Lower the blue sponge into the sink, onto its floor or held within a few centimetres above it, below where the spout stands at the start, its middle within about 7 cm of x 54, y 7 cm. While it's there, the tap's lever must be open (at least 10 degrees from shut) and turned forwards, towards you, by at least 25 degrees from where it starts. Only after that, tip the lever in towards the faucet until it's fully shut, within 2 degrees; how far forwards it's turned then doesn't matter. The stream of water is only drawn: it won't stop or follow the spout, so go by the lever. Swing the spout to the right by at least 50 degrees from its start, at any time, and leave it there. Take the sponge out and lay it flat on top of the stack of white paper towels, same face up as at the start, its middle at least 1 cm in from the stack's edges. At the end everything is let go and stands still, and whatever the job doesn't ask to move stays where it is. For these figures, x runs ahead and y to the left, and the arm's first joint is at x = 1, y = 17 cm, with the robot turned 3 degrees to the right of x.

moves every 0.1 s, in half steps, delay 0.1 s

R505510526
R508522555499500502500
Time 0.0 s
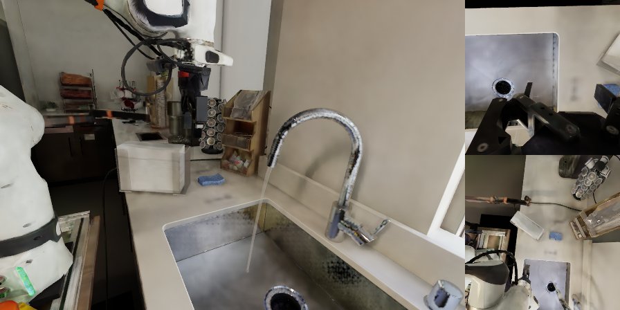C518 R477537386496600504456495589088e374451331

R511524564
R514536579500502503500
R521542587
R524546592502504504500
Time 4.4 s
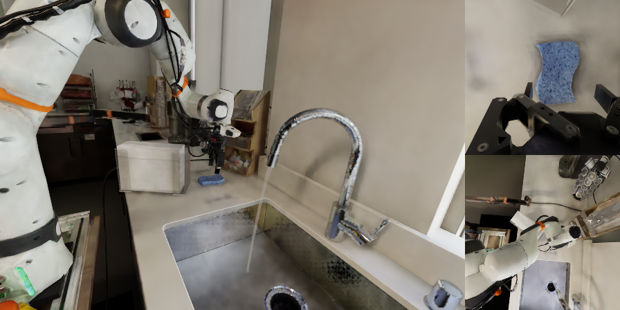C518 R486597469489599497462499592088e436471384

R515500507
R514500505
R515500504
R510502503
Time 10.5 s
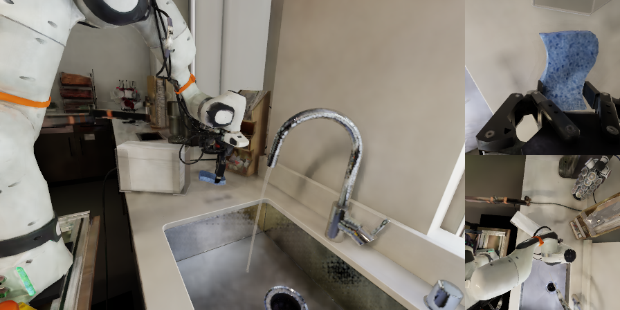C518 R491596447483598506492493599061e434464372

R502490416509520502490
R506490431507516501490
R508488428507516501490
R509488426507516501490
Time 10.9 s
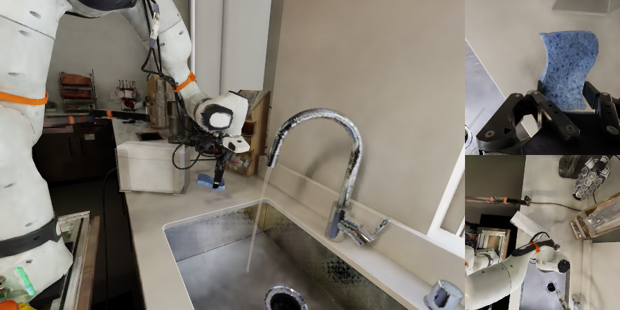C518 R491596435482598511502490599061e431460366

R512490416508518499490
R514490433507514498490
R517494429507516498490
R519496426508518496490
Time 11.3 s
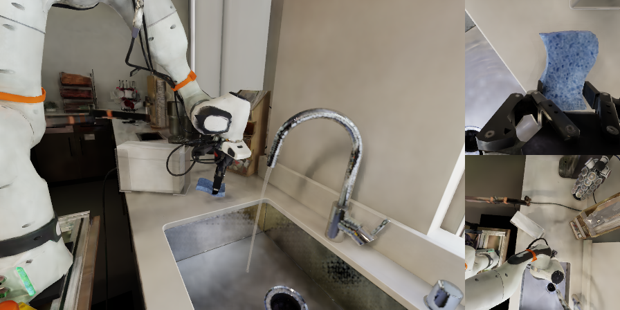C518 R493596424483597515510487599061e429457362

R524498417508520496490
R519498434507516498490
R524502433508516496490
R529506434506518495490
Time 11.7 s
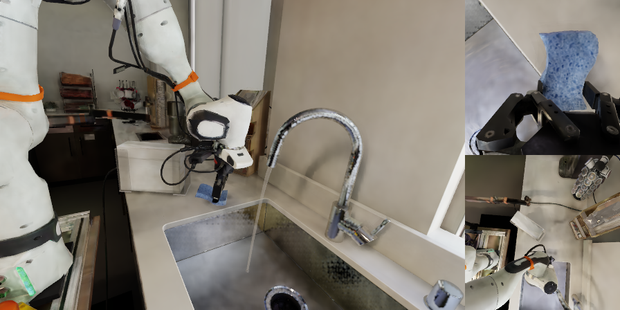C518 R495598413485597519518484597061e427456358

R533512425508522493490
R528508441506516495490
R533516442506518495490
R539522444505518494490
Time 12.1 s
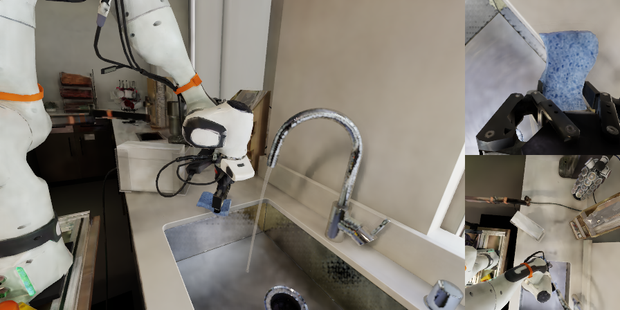C518 R498601402489597523527481594061e428455355

R546532437505522494490
R540530452502516497490
R544544456500516497490
R551556461500516497490
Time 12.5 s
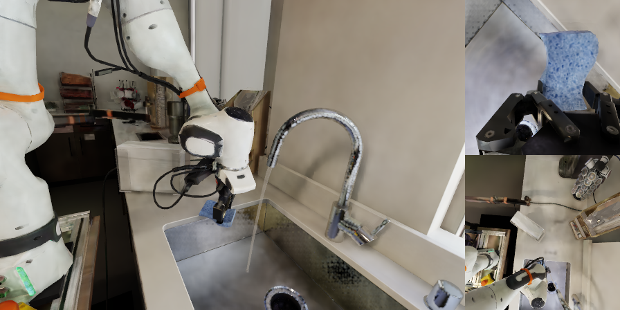C518 R501604393494597525535479591061e430456354

R559568460500518497490
R551558471500512497490
R558566474498512499490
R563572478497514500490
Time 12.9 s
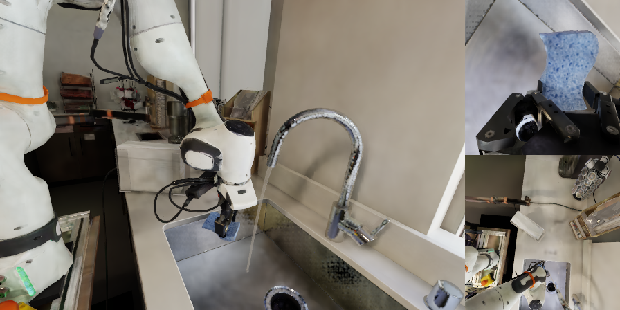C518 R505611386497597524542479588061e436459354

R570582478496516499490
R562570485497514500490
R561578487494516501490
R561584490493518502490
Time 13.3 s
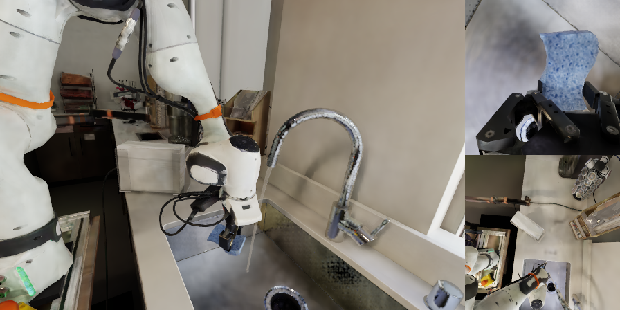C518 R510620382498598522547481586061e444465355

R565594488492520501490
R556578493493516502490
R550582498490518503490
R546580503490518503490
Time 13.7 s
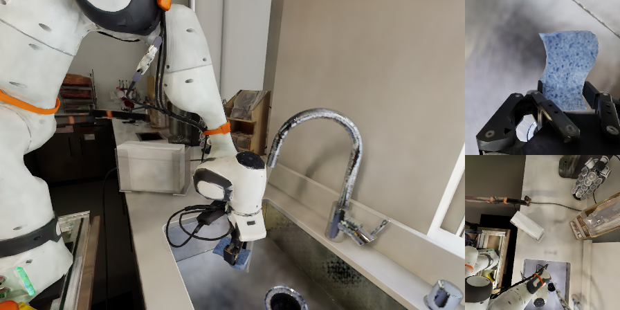C518 R514630379498598519553485584061e452472357

R545576504489518501490
R542572505490516503490
R539562505490514503490
R536554503492512501490
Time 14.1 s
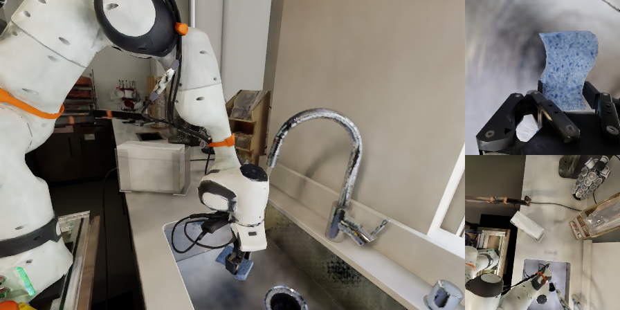C518 R516639379498599516559489580061e457479360

R533546503492510501490
R529540505493510499490
R529536505493508499490
R526534505493508499490
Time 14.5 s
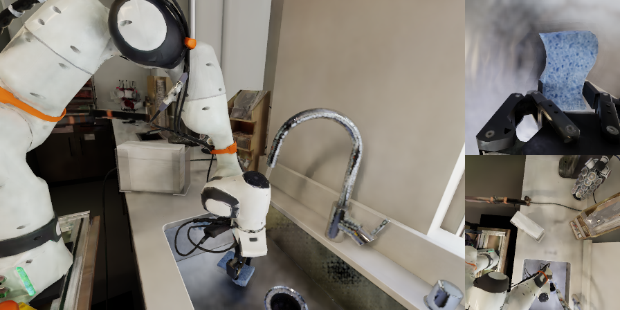C518 R517644379497599514562491578061e460483363

R526534505492508501490
R525532504492508501490
R525528504494506501490
R522522504496504499490
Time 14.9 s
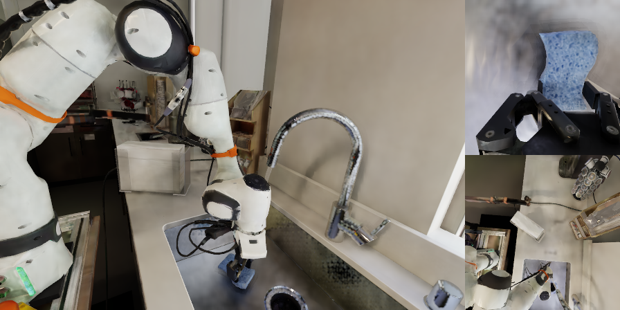C518 R518647379497599512564493577061e461486365

R523516503
R523514503
R523512503
R523512503
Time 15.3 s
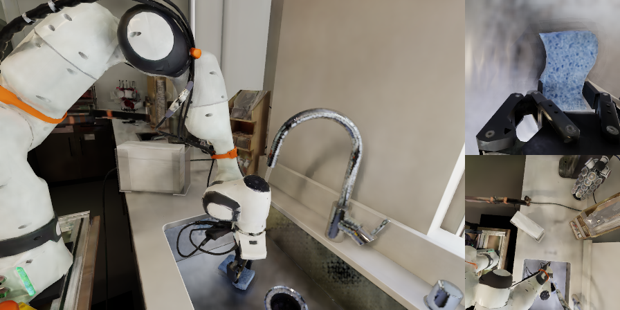C518 R518648379497599512564493576061e461487366

R519512502
R510510503
R504508501
hold
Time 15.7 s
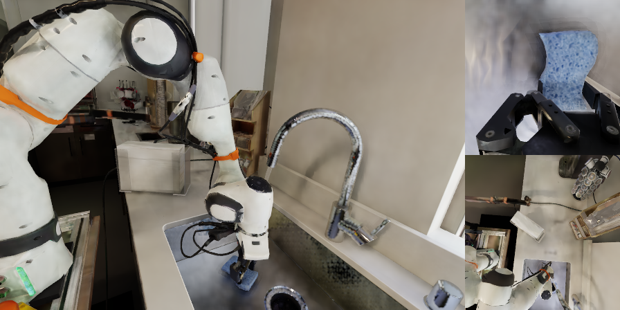C518 R521649379498599510565493575060e462489367

hold
R498496499
R496496499
R496496499
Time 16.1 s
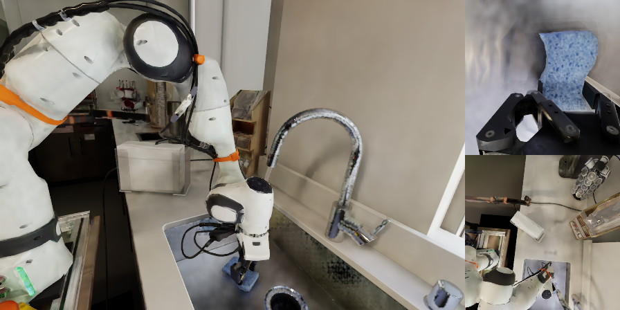C518 R521650379498599510565494576060e462489367

R494496501
R494496501
R494496501
R494496501
R494496501
R494494501500500503528
R497494500500500503528
R499458494505490496528
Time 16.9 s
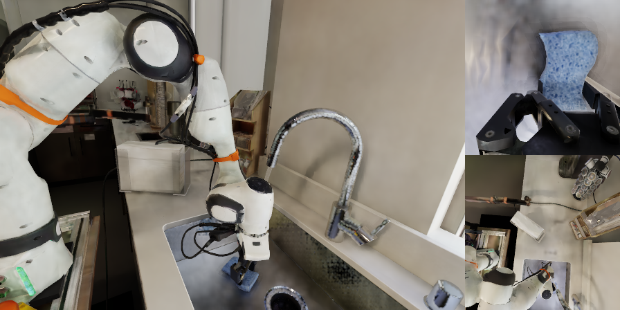C518 R521650379497599510565494576061e462489367

R503424490507480491527
R508380473513470487518
R511350460515464484508
R516334447516462482500
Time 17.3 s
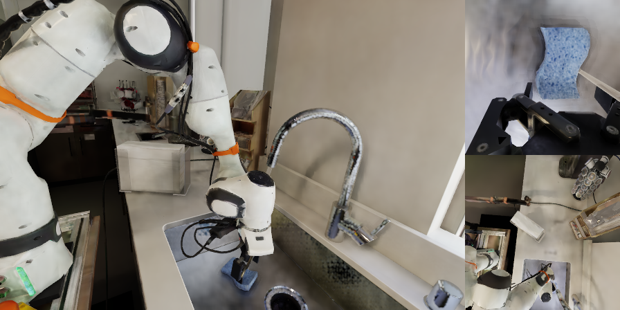C518 R523642378500599512559490580088e459483363

R517330439515460484500
R528336438514460483500
R538344441512460481500
R558358449512460479500
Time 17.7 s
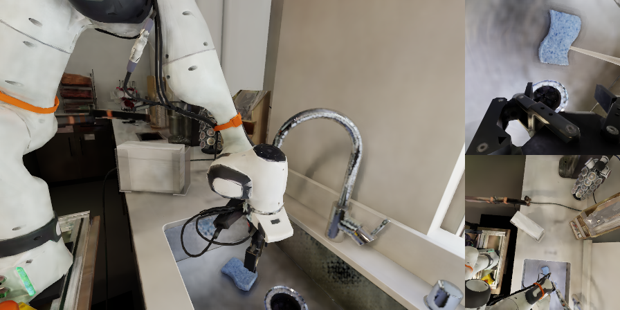C518 R529619368505598519543481588088e449469352

R574368457508460476500
R597382467507458475500
R618392473505458474500
R619414484506462476500
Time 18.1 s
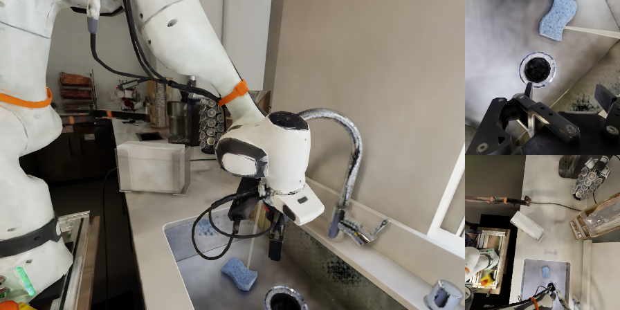C518 R539599360512596524525474593088e442462346

R614434490504468478500
R608450495505470481500
R588472500504476485500
R591478500504478485500
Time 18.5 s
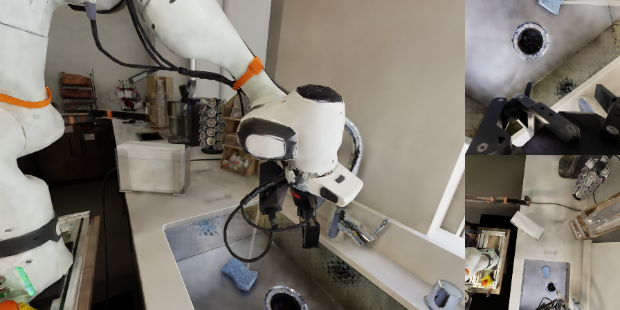C518 R553586357518594528509471595088e442462343

R597478499504478485500
R607474500505476484500
R594478500504480485500
R598480501504480485500
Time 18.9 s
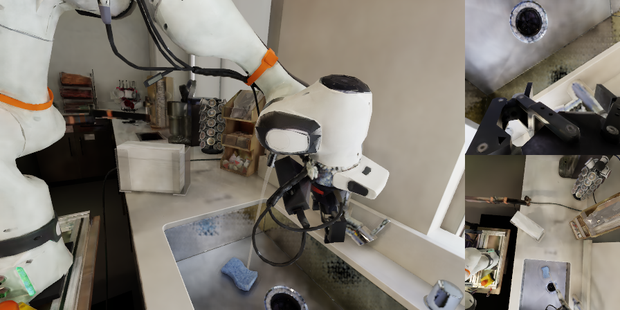C518 R563581356521593530499469595088e445465342

R603480504504478485500
R613476504505476484500
R599484503504478485500
R603490507505478484500
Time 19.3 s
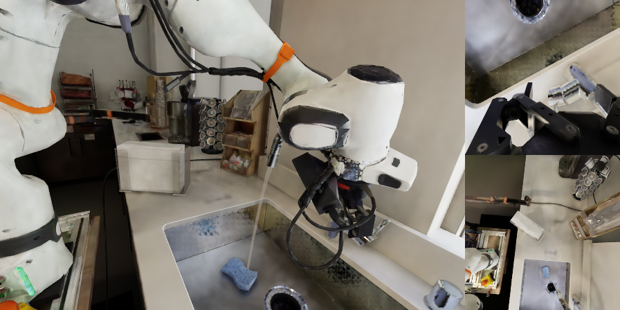C518 R574576356524592533490469595088e450469341

R609496509506476482500
R620496515508474481500
R604500513507478485500
R599514516508478483500
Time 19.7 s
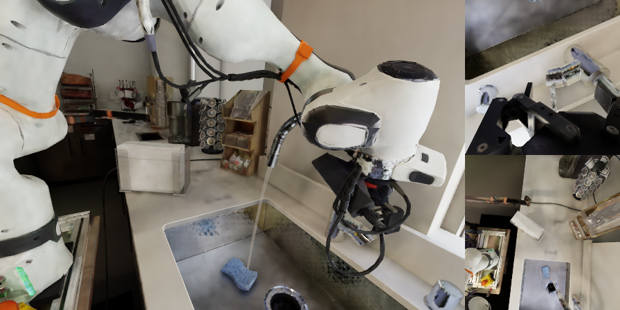C518 R586574357526590536479469593088e456475339

R591526520507478485500
R586530524508480483500
R580530524507482485500
R564524519505486486500
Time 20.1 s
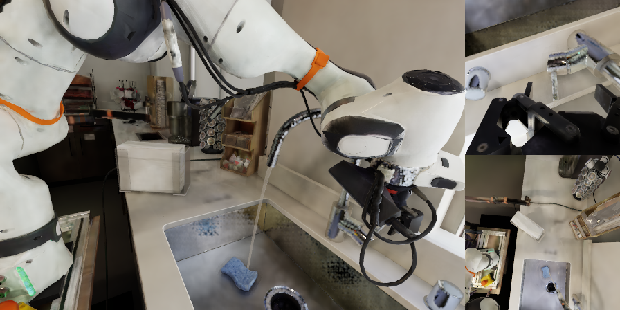C518 R595576359527588540471468590088e463483338

R553522516506488489500
R543522516506488489500
R537520514505490491500
R535522514505490491500
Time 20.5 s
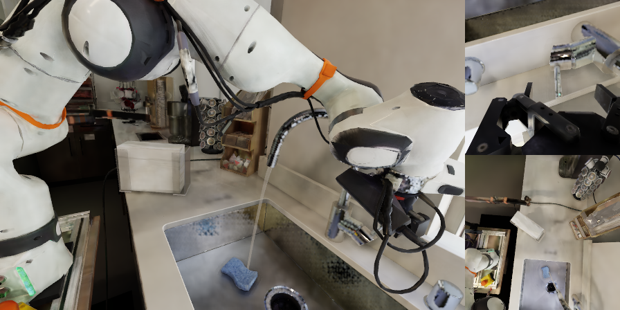C518 R600578361528587541466468589088e466489338

R532522515505490491500
R531522516505490491500
R529522515505492491500
R527516511505494491500
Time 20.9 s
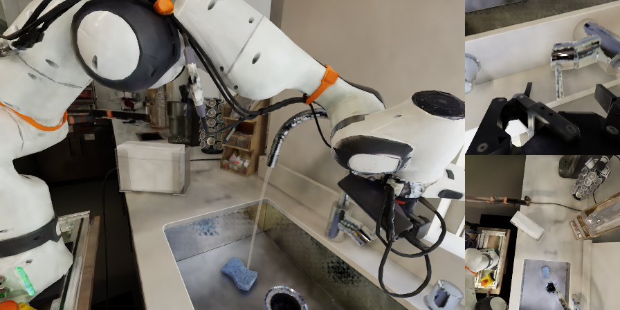C518 R602581362528586543464468588088e468492338

R525512507503494492500
R524508506503494492500
R522506504503496492500
R521506506503496492500
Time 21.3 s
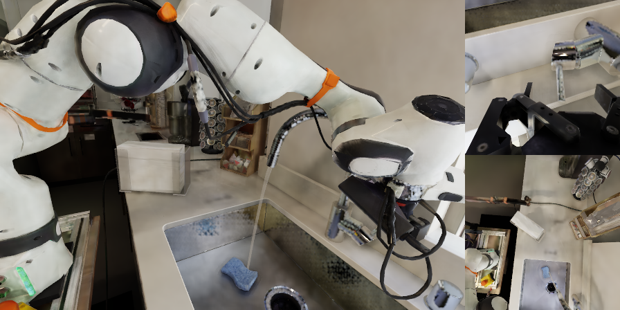C518 R602582363528586543463468587088e469494338

R519506505505496494500
R518506504505496494500
R514506501504498495500
R509504502
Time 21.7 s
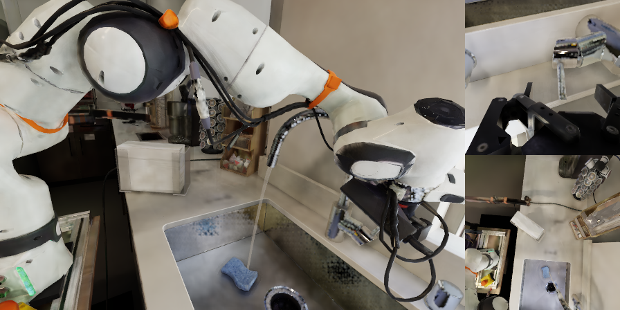C518 R604582363529585544461468586088e469495337

R505500504
R504496505
R502494504
R500496503
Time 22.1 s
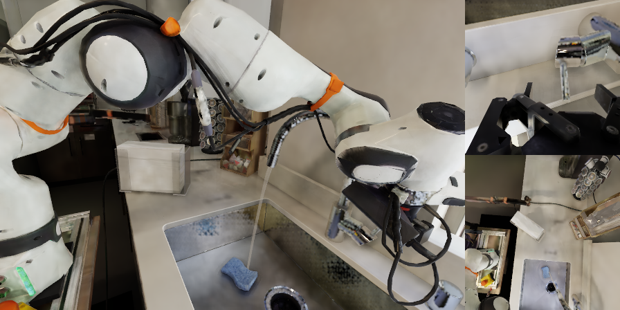C518 R605583363530584545460468586088e470497337

hold
hold
hold
hold
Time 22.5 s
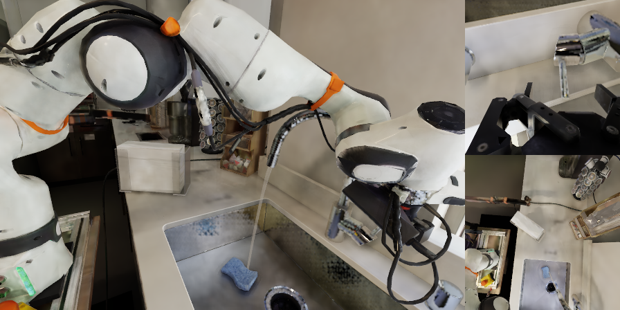C518 R605582363530584546460467586088e470497337

R497502500498500499460
R497502500497500500460
R496502499497500500460
R496502499499500502460
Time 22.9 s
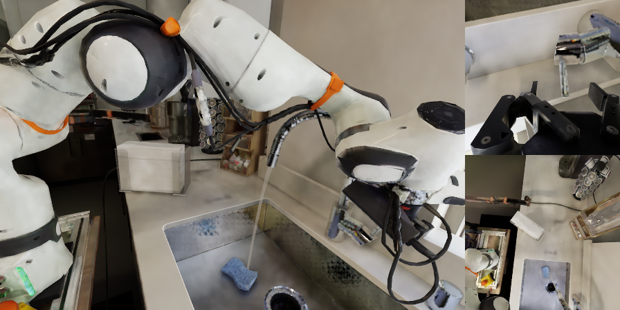C518 R605582363530584546460468586070e470497337

R496502499499500502460
R495500496499500502460
R497500498499500502460
R498500496497500500466
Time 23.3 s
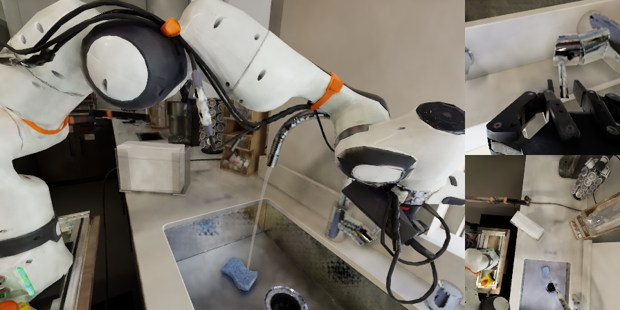C518 R605583364530584546460468586029e470497337

R497498498497500500476
R497498498500500500486
R497498498500500500489
R497498498500500500489
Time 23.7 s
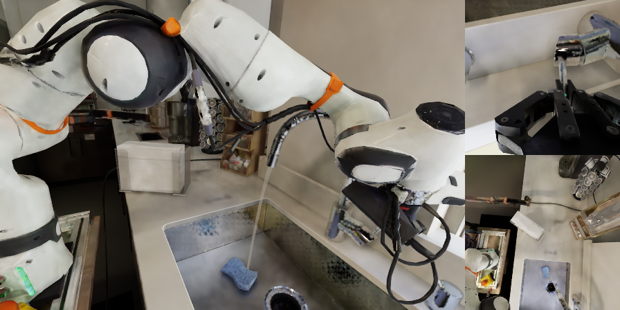C518 R605583364530584545460468586012e470497337

R497498498500500500489
hold
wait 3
R480500487509500489490
R467500477517500478490
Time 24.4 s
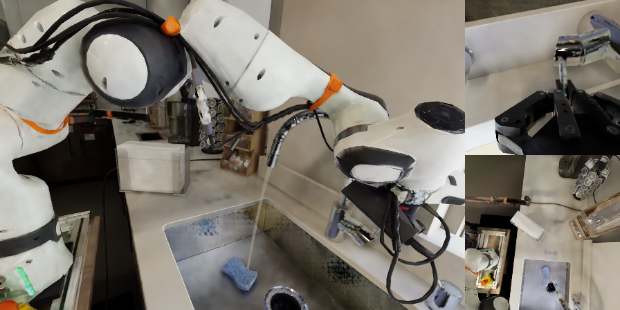C518 R605583364531584545460468586012e469496337

R462500473517500475490
R456508468517500475490
R453512469513500480490
R455516470514500483490
